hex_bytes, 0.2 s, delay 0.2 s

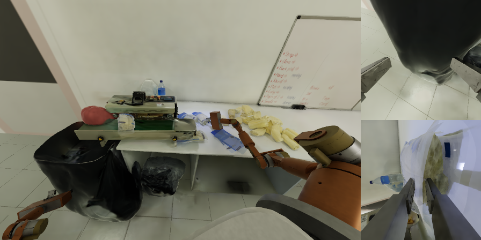R 282 632 926, -50 46 73, 26 89 -38, 13. L -673 775 314, -31 65 69, 92 0 40, 84. Base. Head -23 34. Camera 691, 2 57 82, 100 -3 0

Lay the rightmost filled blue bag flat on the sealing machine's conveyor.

80181880F7D27FF80AFFF800800800800800800000800800800800800
